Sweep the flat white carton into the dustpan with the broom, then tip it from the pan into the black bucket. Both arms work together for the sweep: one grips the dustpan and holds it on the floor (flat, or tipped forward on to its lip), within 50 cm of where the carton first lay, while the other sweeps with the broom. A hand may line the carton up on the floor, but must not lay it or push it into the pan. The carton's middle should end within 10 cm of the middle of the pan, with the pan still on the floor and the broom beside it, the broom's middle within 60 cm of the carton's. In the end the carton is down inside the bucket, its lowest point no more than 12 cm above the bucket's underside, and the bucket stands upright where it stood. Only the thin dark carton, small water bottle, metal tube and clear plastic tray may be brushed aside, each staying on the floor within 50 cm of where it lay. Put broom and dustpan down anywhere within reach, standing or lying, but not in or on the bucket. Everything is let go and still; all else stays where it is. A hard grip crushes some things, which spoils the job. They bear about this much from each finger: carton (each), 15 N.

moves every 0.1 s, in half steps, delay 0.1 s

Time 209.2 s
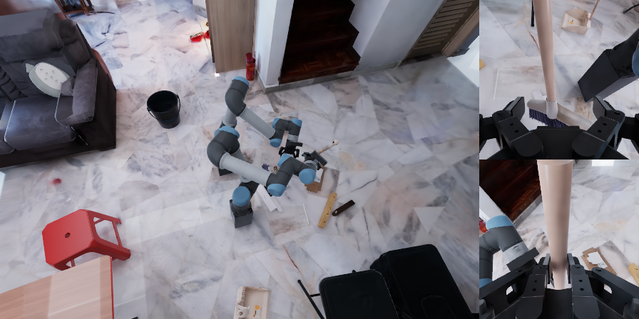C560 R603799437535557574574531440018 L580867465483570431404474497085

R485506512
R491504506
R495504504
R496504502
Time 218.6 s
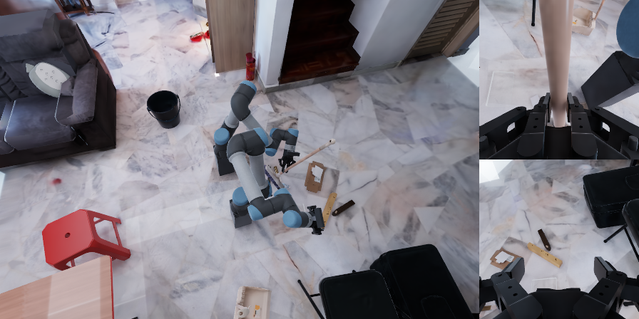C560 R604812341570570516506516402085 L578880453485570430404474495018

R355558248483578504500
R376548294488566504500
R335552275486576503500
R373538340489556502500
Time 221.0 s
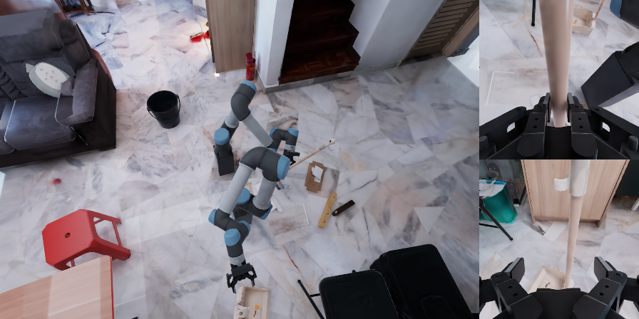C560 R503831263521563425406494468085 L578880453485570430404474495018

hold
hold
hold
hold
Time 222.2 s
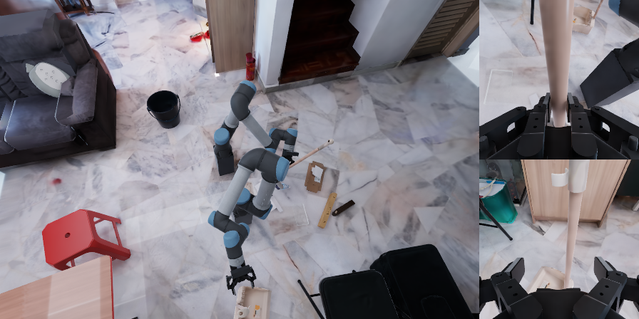C560 R502833260522562425406494467085 L576881454485570430404474495018

R493516460498494499500 L468520524500506500490
R494516458498494499500 L468522524
R494516458497494501500 L468522524
R494516458497494501500 L467522526500504500490
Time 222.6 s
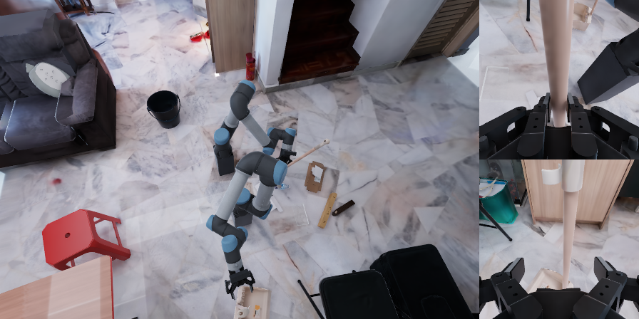C560 R501835256524562425407494465085 L572884457483570431404474497018

R494518458497494501500 L467522526
R495518459497494501500 L467522526499504497490
R495518459498494499500 L468520524
R500520460 L468518527499504497490
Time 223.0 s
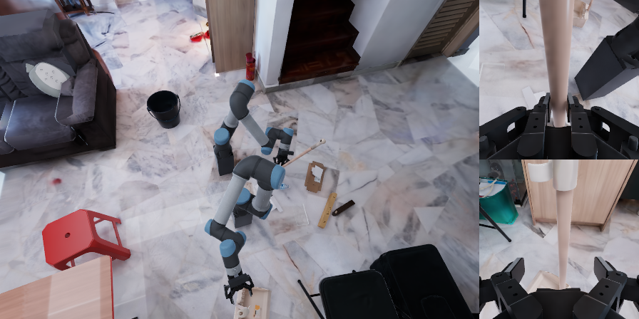C560 R500838251526561425407494463085 L568887460482570431403474498018

R504520460 L468516527
R508522462 L467512529
R510522462 L466510531500502500490
R511522464 L466508531
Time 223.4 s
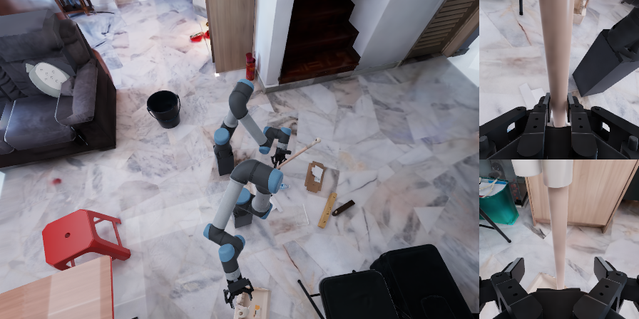C560 R501841247527561426408494461085 L564889463482570431403475500018

R511522464 L468508532
R509516470499498502460 L467508533500502500490
R508512477499500502460 L467506533
R505506484499500502460 L465506532
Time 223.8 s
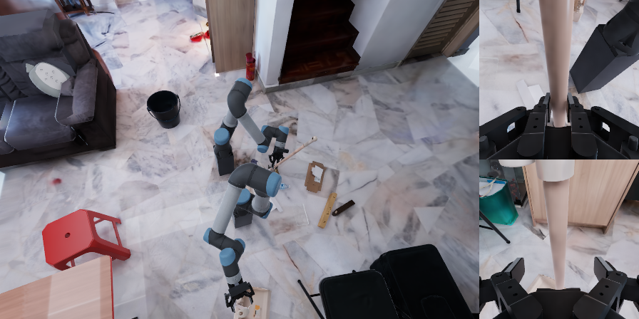C560 R502844243527561426408494461085 L561890467481570431403475500018

R504504491 L465506532500502500490
R502500494500500500460 L465506532
R500498496500500500460 L465508532
R502498497500500500460 L465508532500502500490
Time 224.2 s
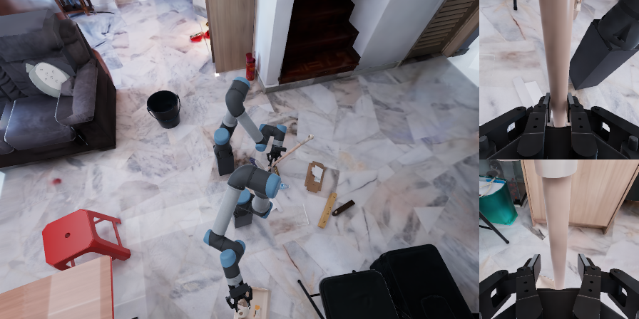C560 R502845242527561425408493461046 L557891470481570431403475501018

R502498497500500500460 L465508532
R502498497500500500464 L465506532
R502500497500500500477 L466506531500502500490
R501500498500500500484 L466506531
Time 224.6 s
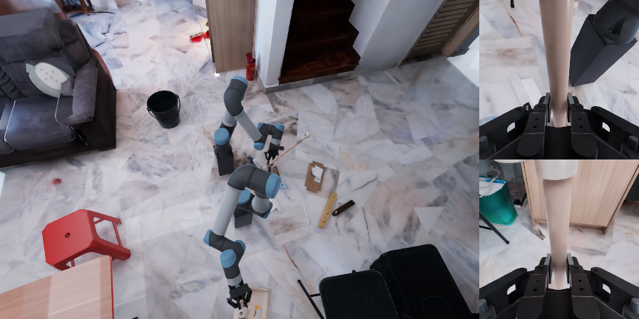C560 R502844241527561425408493461016 L553891474480570432403475502018

R501500498500500500484 L466506531
R500496500500500500484 L465508532500502500490
R500492500 L465508532
R500482500 L465508532
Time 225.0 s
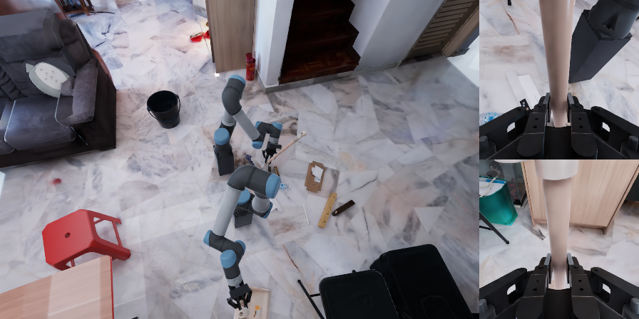C560 R503844241527561426408493461016 L549892478480570432403475502018

R499472502 L465508532500502500490
R498466503498492499490 L465508532
R496460507498486499490 L465508532
R493462515498474499490 L465508532500502500490
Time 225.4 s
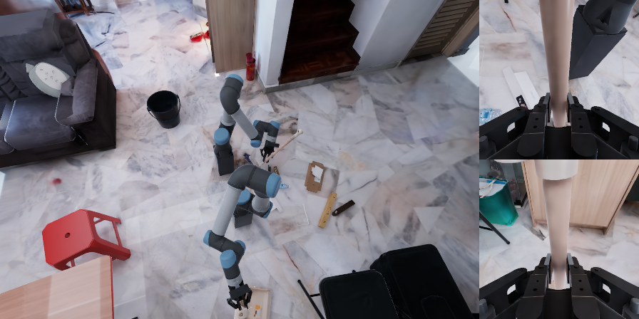C560 R503842241528561426408494460016 L545893481479570432403475503018

R490462520497462501490 L467508533
R487464525497454501490 L467508533
R485466526497450501490 L467508533500502500490
R488472523497458501490 L474506526
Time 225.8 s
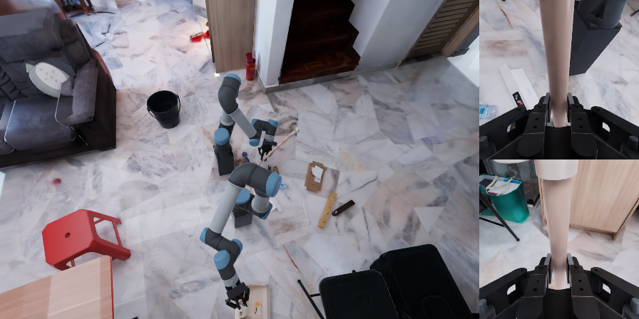C560 R502839243538561431415494448016 L541894485479570432403475504018

R488472523497460501490 L475506524
R489474521498462499490 L476506523
R490476520498464499490 L477506521
R490476520498464499490 L478506519502502501490
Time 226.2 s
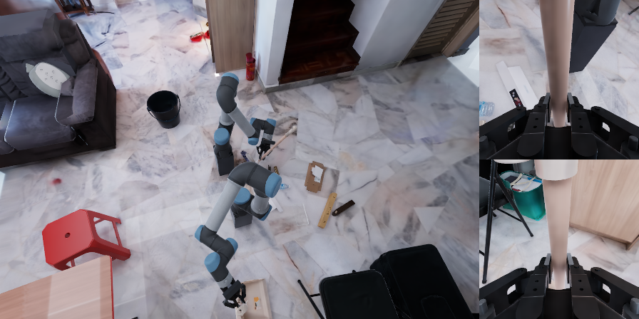C560 R501836245550561438425494434016 L538894488479570432403475504018

R490476520498464499490 L481506519
R490476520497466501490 L481504519
R490482515497472501490 L486504515
R491482513498478499490 L488504511
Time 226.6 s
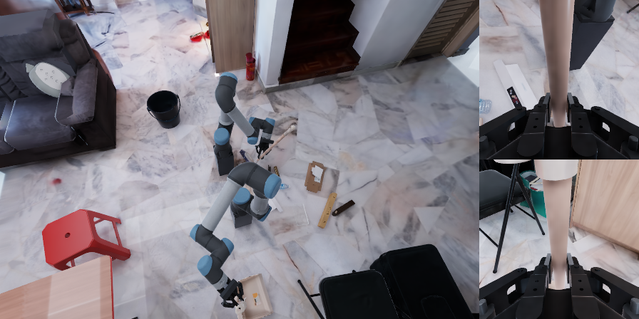C560 R500834248558561446436494423016 L536895490478570432403474505018

R492482512498482499490 L492502509
R494482510500484500490 L494502506
R493484507500486500490 L494502506
R494486506500488500490 L495502504
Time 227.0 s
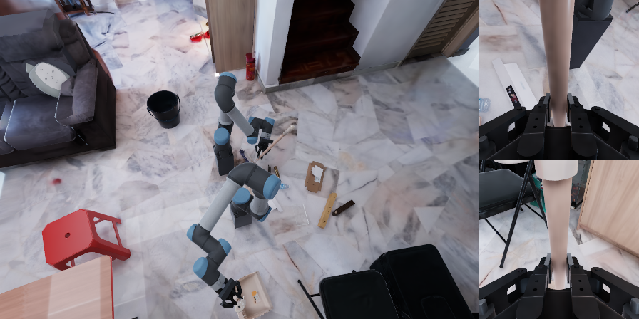C560 R499832249563561451443494418016 L535895491478570432403474505018

R495486504500492500490 L496502502
R495488504
R496488502
R496488502
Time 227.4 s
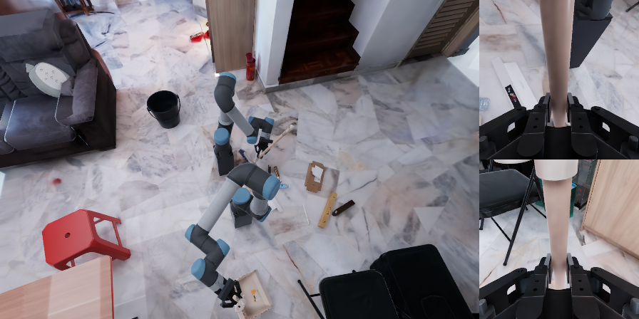C560 R499831250565561454446494416016 L534895491478570433404474505018

R496488502
R497488501
R497488501
R497488501
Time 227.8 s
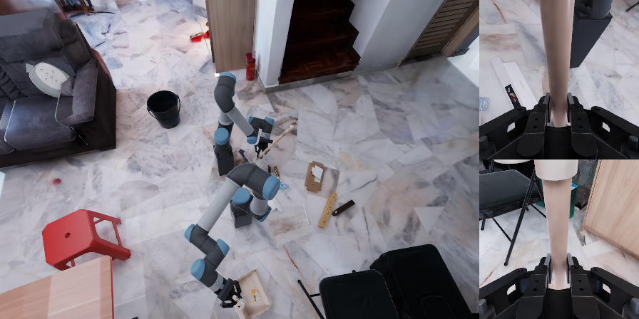C560 R499830250565561455447494416016 L534895491478570433404474505018

R496488502
R496490502
R496488502
R496488502
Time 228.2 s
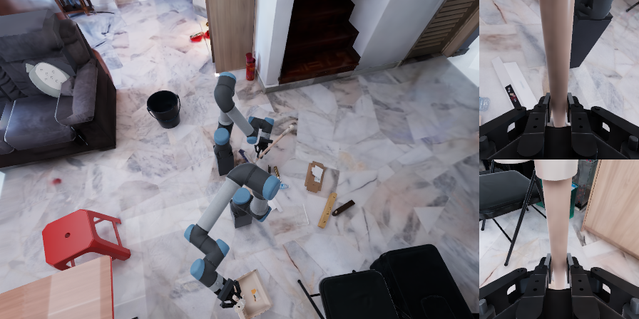C560 R499829250565561455447494416016 L534895491478570433403474505018

R499486502
R499486502
R499486502
R499488502
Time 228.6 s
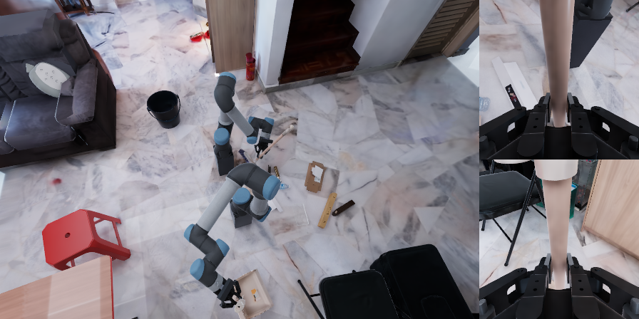C560 R498828250565561455447494416016 L534895491478570433403474505018

R499490502
R499492502
R499494502
R499494502
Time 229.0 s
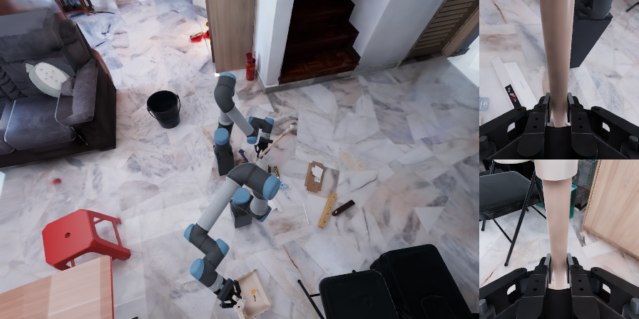C560 R498827250565561455447494416016 L534895491478570433403474505018

R499496502
hold
hold
hold
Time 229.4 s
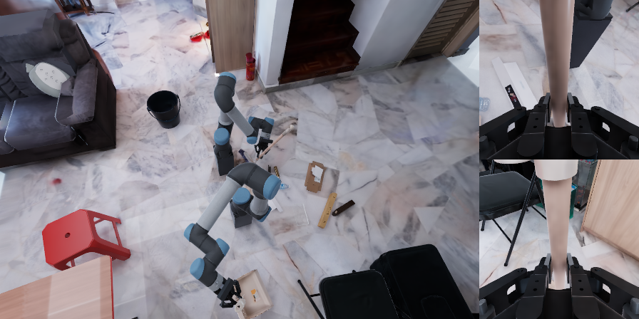C560 R498827250565561454446494416016 L534895491478570433403474505018

hold
R519504507500494500490
R574508529501480503490
R652514567502460504490
R741520621503434507490
R714518611503442507490
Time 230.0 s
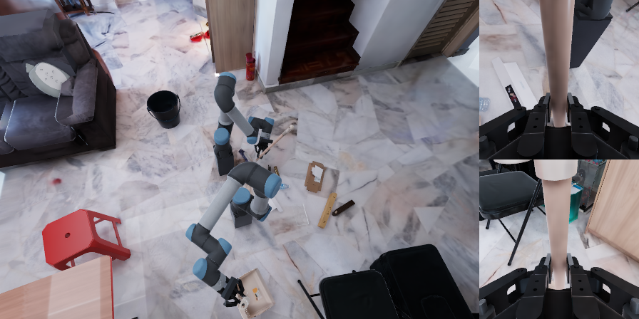C560 R506827253567561459453493412016 L534895491478570433403474505018

R764524667503422507490
R699518635502440504490
R739522699502420504490
R681518662502438504490
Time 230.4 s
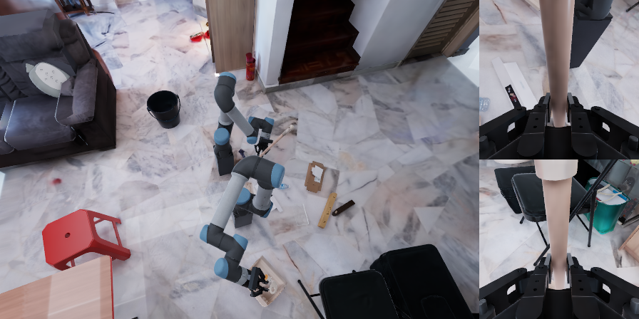C560 R534829269575563479479493403016 L534895491478570433403474505018

R716522734503416502490
R662518688502434501490
R683520758503414499490
R635516704503434499490
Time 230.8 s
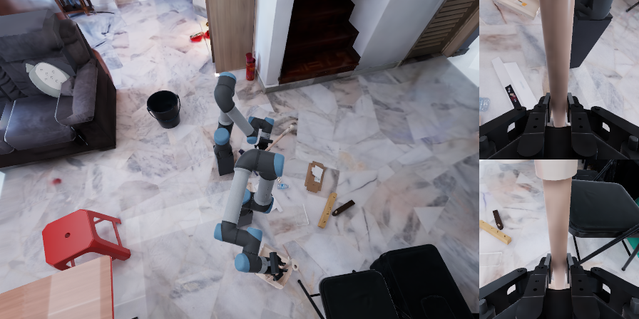C560 R558831292577564503509493401016 L534895491478570433403474505018

R643516766502416497490
R602512708501436498490
R599512754503424495490
R567510695502442497490
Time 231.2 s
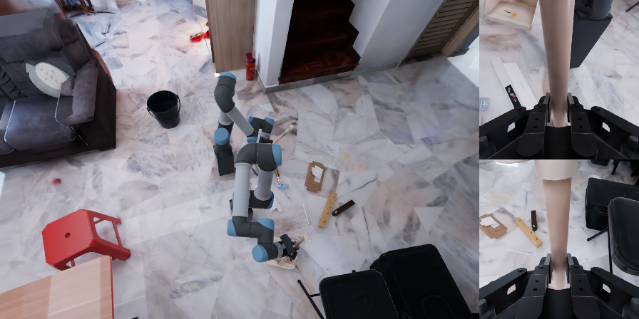C560 R575832319573564526539494408016 L534895491478570433404474505018

R559510723503434495490
R545510719503436495490
R531508691505444496490
R519506641504460498490
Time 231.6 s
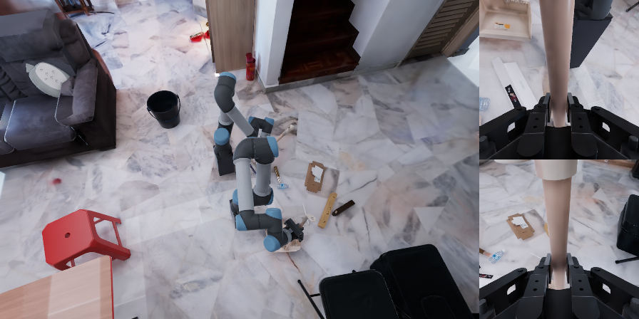C560 R583833344565562545561493421016 L534895491478570433404474505018

R509506589504474498490
R504504550503486499490
R503504525503492499490
R500504514
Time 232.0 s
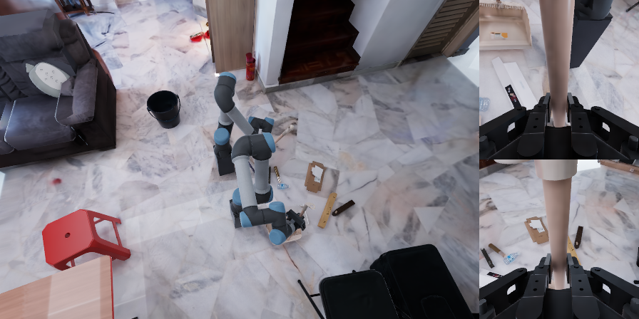C560 R585833357559561553571493430016 L534895491478570433404474505018

R499504509
R500504504
R501504503
hold
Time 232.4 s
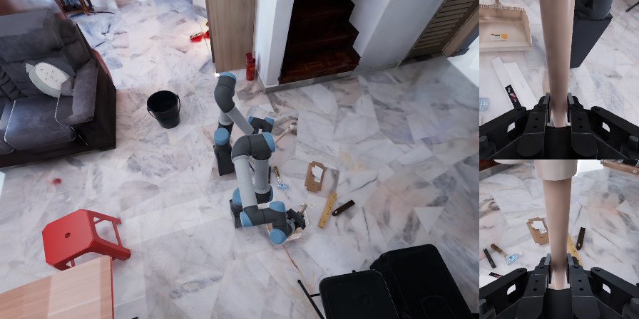C560 R585833359558560555572493431016 L534895491478570433404474505018

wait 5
R497504498498496499490 L500504500
R492508497498490499490 L501510498
R485516497498476499490 L505520496
R479522496497464501490 L506530494500502500490
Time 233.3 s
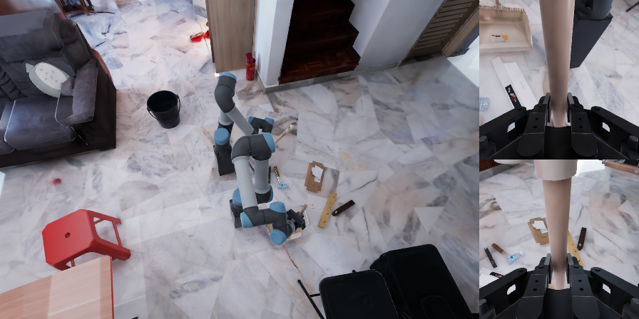C560 R584834359557560556573494432016 L534896491478570433403474505018

R476528497497458501490 L506538494
R476534497498456499490 L504544493
R481536497498466499490 L502546494
R487540499498474499490 L499546497
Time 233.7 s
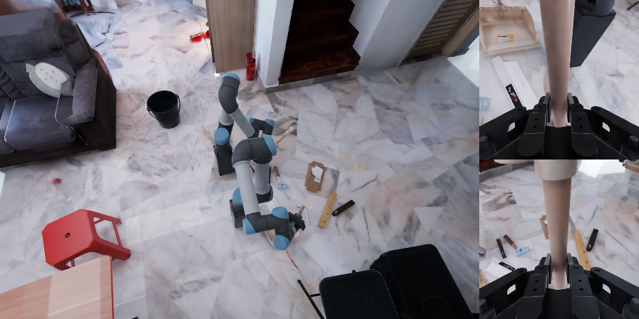C560 R582838358548561563583493444016 L535900491478570433403474506018

R491536499500484500490 L498540499
R496532500500492500490 L498534499
R501526503 L498526499
R505520503 L498520499
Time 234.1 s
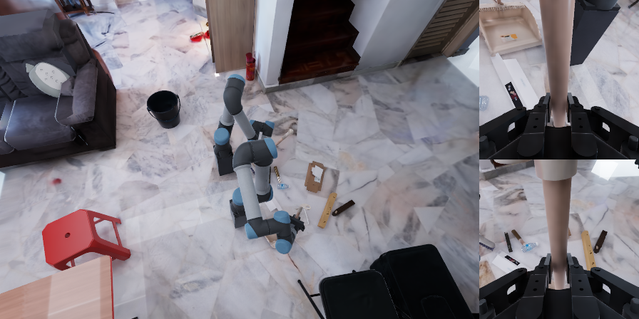C560 R581842358543561567587493451016 L536904490477570433403474506018

R515514510 L498514499
R524508515 L498512499
R531504518 L500510493
R536502521 L504508486
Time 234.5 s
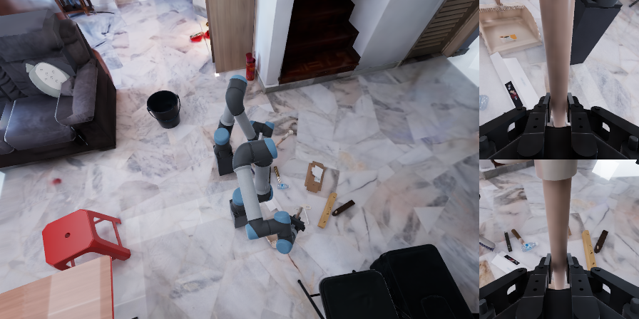C560 R582844359543561567587493451016 L536906490477570433403475506018

R540502523 L510506478
R541500524 L515504469
R543500525 L518502464
R543500525 L522500459
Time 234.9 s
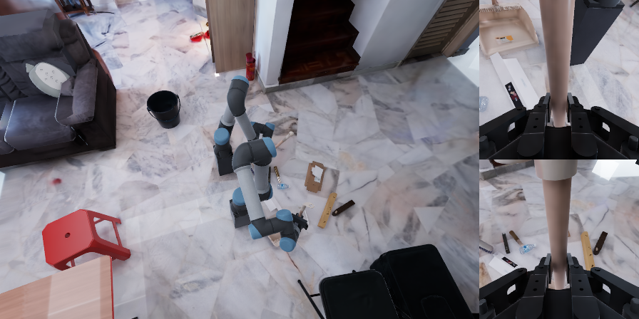C560 R587844362543561567587493451016 L537907488477570433404474506018

R543500525 L523500457
R541500524 L524500456
R536500521 L524500456
R530500519 L524500456
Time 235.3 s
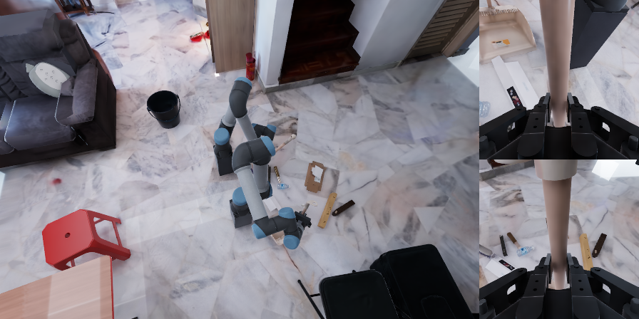C560 R592844364543561567587493451016 L539907483477570433404474506018

R522500514 L524500456
R513500509 L524498456
R508500505 L524498456
R503500502 L524498456
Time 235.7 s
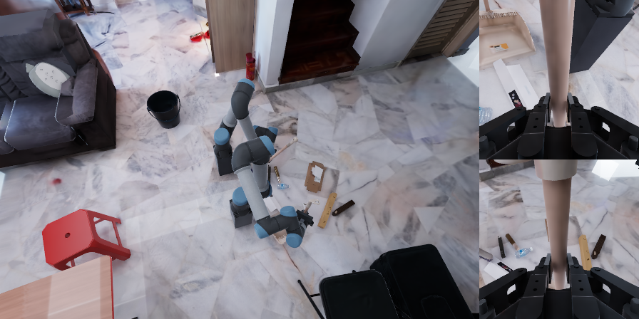C560 R594844366543561567587493451016 L542907478477571433404474506018

L525498454
L525500454
L525500454
L524500456
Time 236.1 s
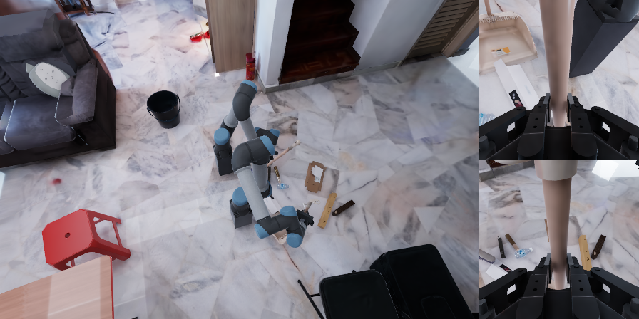C560 R595844366543561567587493451016 L545907473477570433404474506018

L524500456
L525500457
L525500457
L525500457
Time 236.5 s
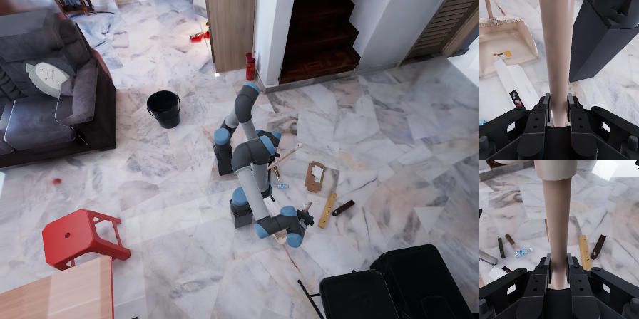C560 R595844366543561567587493451016 L547907468477570433404474506018

L524500456
L524500456
L524500456
L525500457
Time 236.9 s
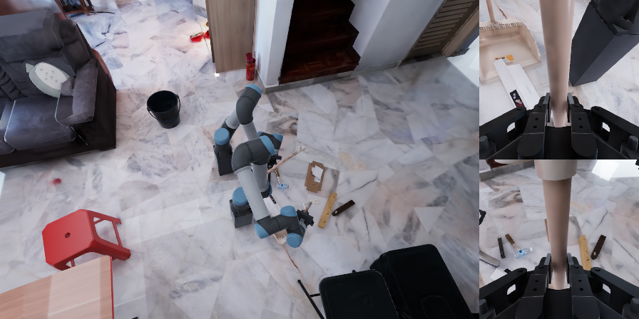C560 R595844366543561567587493451016 L550907463477570433404474506018

L525500457
L525500457
L526500455
L525500454
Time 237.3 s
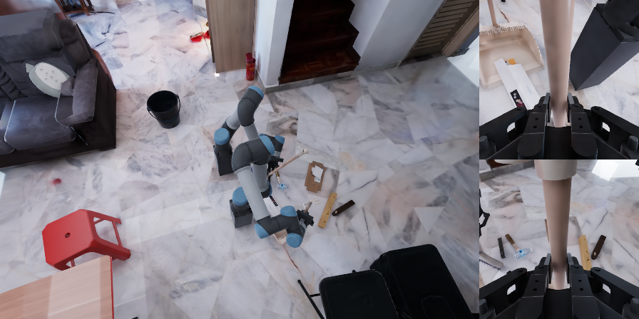C560 R595844366543561567587493451016 L553907458477570433404474506018

L524500456
L524500456
L524500456
L525500457
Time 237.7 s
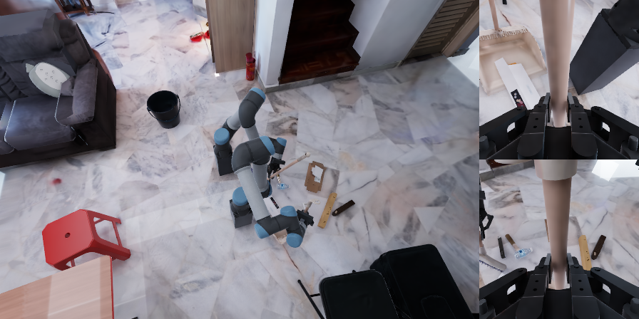C560 R595844366543561567587493451016 L556907453477570433404474506018

L525500457
L525500457
L525500457
L524500456
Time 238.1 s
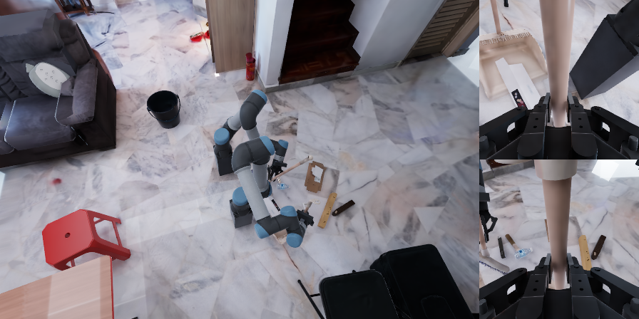C560 R595844366543561567587493451016 L559907448477570433404474506018

L524500456
L524502456
L524502456
L525502457
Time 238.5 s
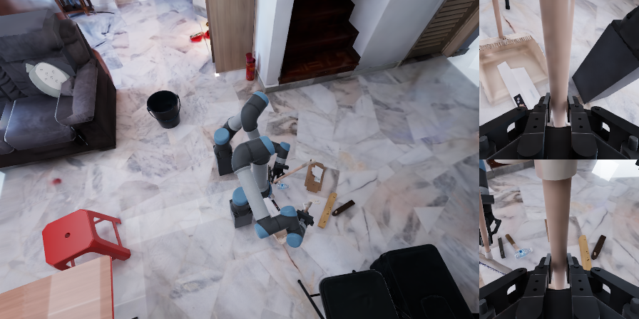C560 R595844366543561567587493451016 L561907443477570433404474506018

L525500457
L526500455
L525500454
L524500456
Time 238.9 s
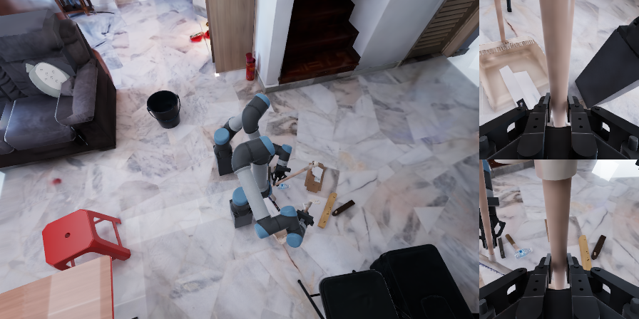C560 R595844366543561567587493451016 L564907438477570433404474506018

L524502456
L523502457
L520502465
L517502470
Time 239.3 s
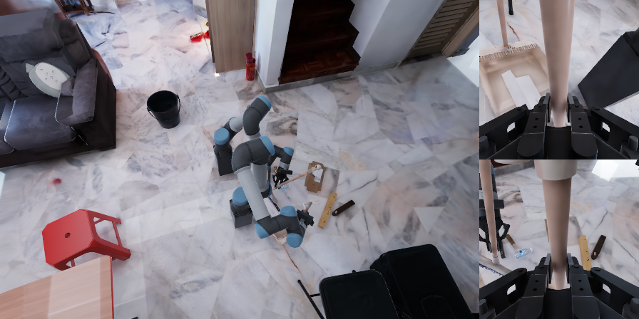C560 R595844366543561567587493451016 L567907433477570433404474506018

L510500480
L508500488
L502492497
L500486504
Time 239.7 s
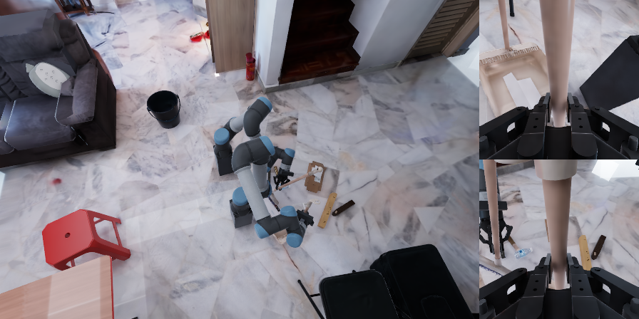C560 R595844366543561567587493451016 L568907430477570433404474506018

L496476509
L495468516
L496472514
L496470517
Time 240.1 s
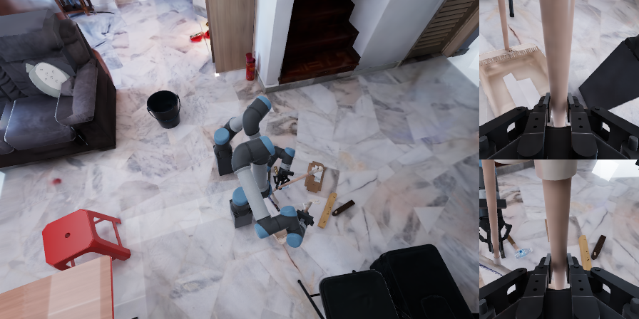C560 R595844366543561567587493451016 L568905431477570433404474506018

L496470517
L495472516
L495472516
L495472516
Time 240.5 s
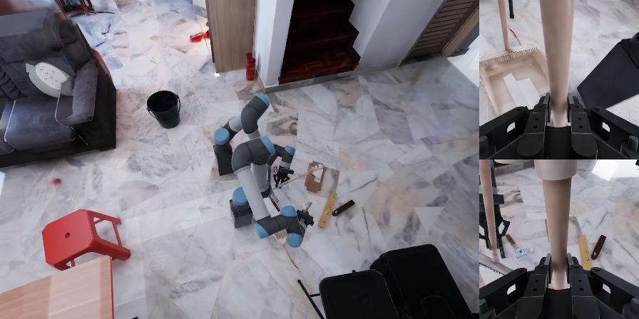C560 R595844366543561567587493451016 L568902432477570433404474506018

L495472516
L496476514
L497478512
L498478511
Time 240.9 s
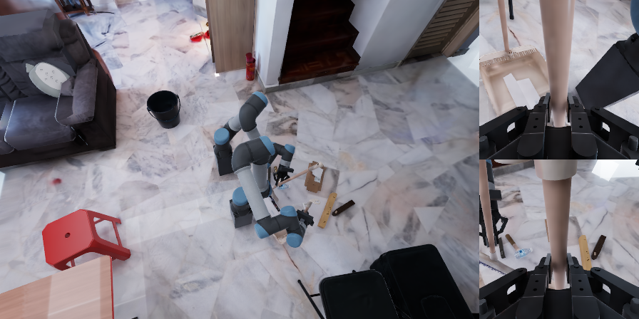C560 R595844366543561567587493451016 L567899434477571433404474506018

L498480511
L496480509
L497480508
L497482508
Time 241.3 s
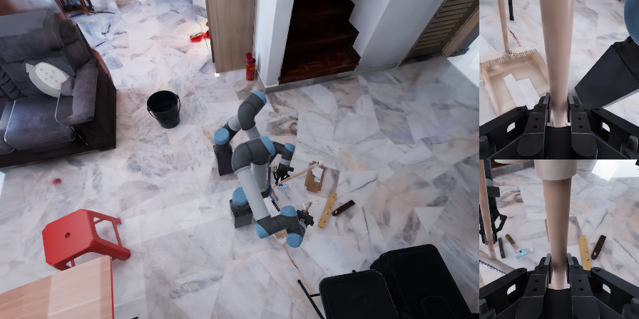C560 R595844366543561567587493451016 L567897434477571433404474506018

L498482506
L500484504
L500486504
L501486503
